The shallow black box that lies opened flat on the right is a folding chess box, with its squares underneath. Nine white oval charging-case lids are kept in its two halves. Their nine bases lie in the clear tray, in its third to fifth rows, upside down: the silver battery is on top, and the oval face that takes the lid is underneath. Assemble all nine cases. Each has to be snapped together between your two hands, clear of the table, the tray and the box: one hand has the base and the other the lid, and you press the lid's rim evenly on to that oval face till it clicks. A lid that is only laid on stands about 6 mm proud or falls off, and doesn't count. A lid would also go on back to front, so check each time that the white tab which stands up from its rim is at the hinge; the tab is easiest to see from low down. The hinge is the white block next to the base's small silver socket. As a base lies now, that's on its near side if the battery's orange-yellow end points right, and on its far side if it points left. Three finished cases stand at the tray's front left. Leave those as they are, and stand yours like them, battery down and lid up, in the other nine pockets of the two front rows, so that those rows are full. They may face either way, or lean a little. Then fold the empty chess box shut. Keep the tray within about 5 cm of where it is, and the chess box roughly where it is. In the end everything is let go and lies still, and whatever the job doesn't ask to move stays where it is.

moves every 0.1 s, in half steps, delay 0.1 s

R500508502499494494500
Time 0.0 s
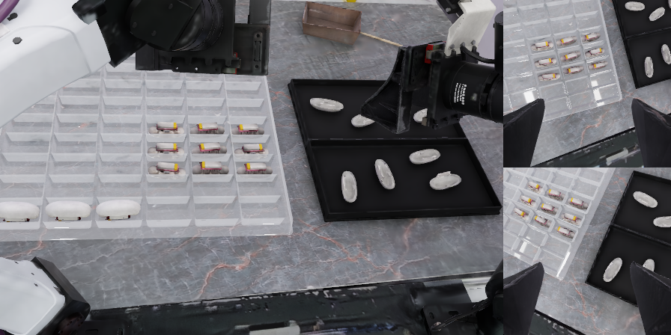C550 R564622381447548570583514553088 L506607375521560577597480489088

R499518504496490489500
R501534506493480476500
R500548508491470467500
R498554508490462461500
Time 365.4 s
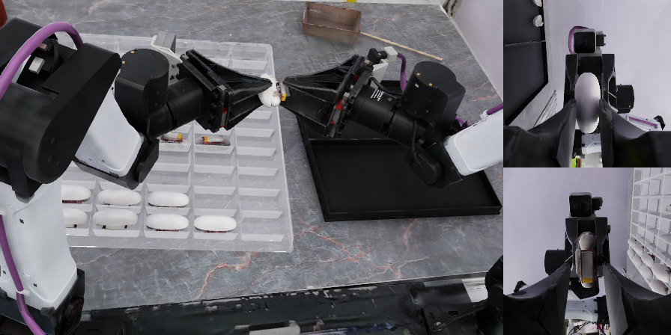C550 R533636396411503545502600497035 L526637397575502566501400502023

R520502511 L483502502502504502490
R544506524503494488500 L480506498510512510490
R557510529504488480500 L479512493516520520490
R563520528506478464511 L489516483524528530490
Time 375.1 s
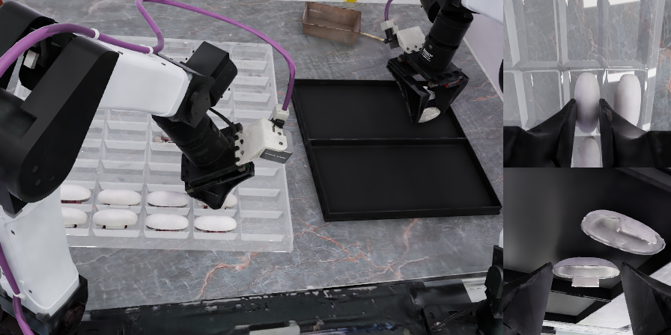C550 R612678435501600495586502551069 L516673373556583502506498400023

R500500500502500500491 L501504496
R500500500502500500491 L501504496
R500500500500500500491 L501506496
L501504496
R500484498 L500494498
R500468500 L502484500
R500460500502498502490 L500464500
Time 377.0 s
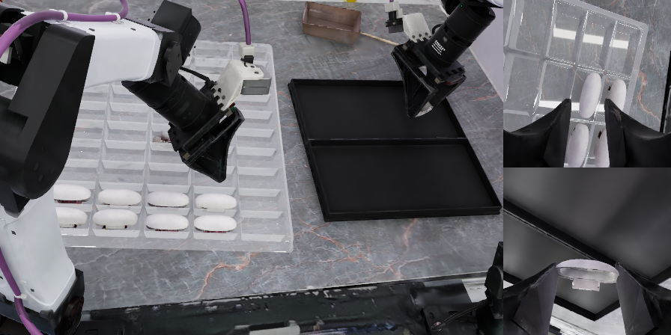C550 R599665424474597501576520562058 L515659378574568502529472409036

R400448491536470549490 L518456532472466457500
R398446488536470549490 L514460530470466457500
R399446486536470551490 L513464527469466456500
R397444486536470551490 L510464529469466456508
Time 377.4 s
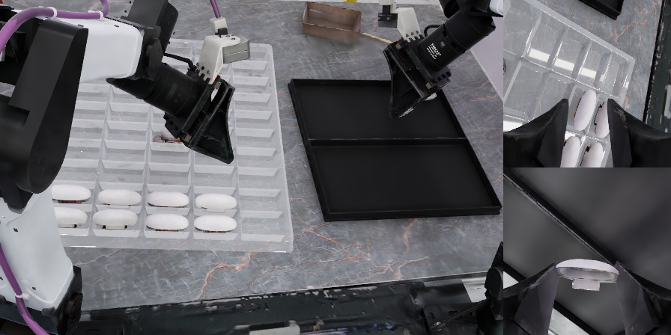C550 R589662420458591506566526570058 L516655382583555508537457418039

R395442485538470553490 L512462531469466456508
R393442483538468553490 L511458533470466457506
R392438481538468553490 L511456535470464457500
R391436483539468556490 L508454537472464457500
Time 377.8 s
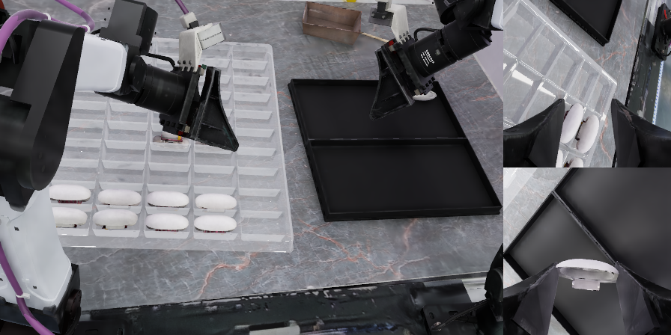C550 R576658414439579510552530580058 L516653385590540516541435436047

R392434479539468556490 L506450540474464458500
R392434477539470558490 L505446542476464458500
R392430477537470557490 L505444544478462458500
R392428477536470559490 L503446544476462458500
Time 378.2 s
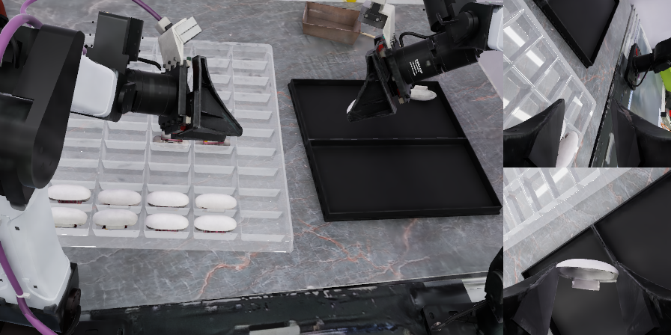C550 R564655409423564509535529589058 L517650388592527527537419455047

R393424475536470559490 L500446545476460458500
R394422471536468559490 L497446553478458460500
R394418469538468559490 L494446554478456460500
R394414469538468561490 L494446554478454460500
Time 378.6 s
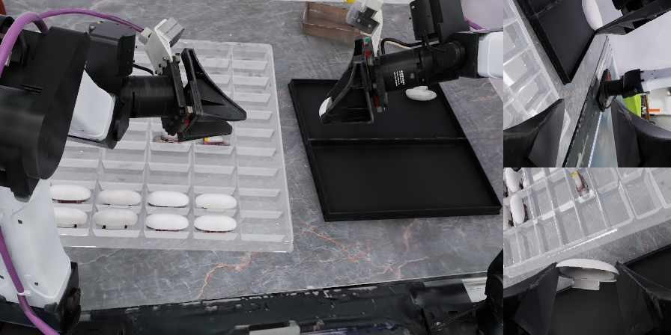C550 R552652405412548506521527594058 L517647390592518536529408472047

R404414469538470559490 L493448552480454461500
R425420476533476548490 L495454544486462468500
R437426480531478544490 L495458540489466473500
R445438482527480537490 L501462533493472476500
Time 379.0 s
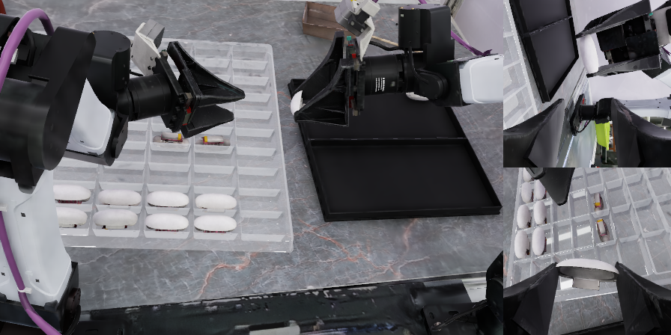C550 R538646400403525500505518598058 L516643395585510551517402491047

R450452477523480534490 L505468526493474478500
R456464476518482529490 L505472524494476480500
R464468478517484524490 L504474521496478483500
R475470484514488519490 L502474521501482488500
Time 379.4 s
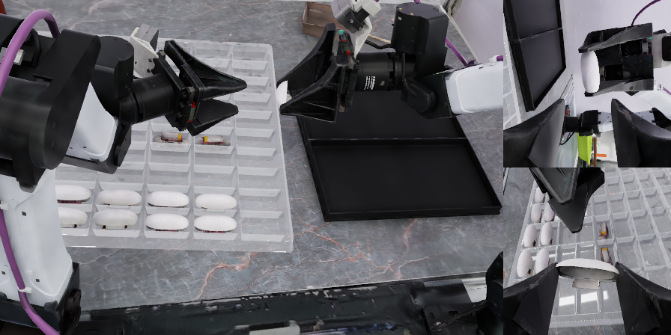C550 R532642398401513495497511599058 L517641397582507558509400499047

R479472485515490517490 L502478517502484490500
R479476483513490515490 L507480514502484490500
R478480481513490515490 L510482510500484490500
R476482478511488515490 L512480509501484488500
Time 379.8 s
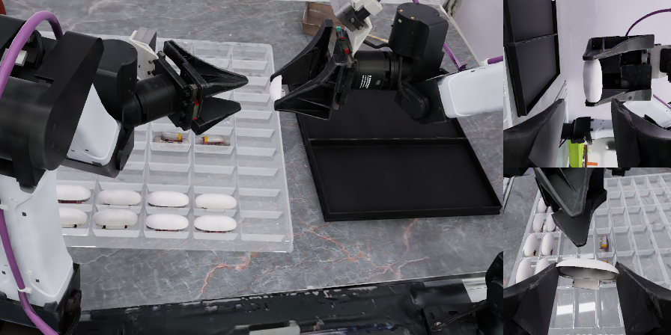C550 R530639398401508494494508600058 L517641398579506561506400502047

R480484481511490515490 L508480510503484488500
R485486484510492510490 L503478513504486491500
R491486486510494508490 L501478515508488493500
R493488486509494508490 L499478514507488495500
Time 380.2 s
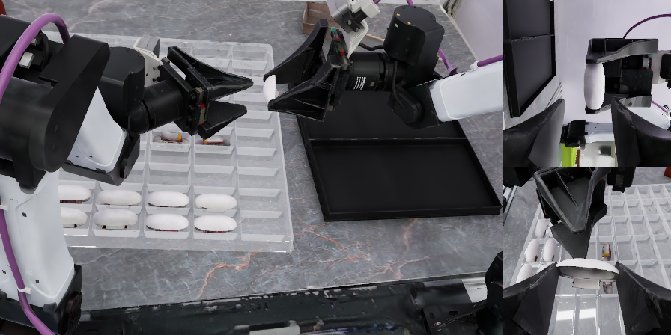C550 R527638397401504491491506599058 L519641397578506563502400506047

R494488489509494506490 L499478514509490496500
R494490489507494506490 L499480512507492495500
R494492489507494506490 L500480510507494495500
R494492489507496506490 L498486508507494497500
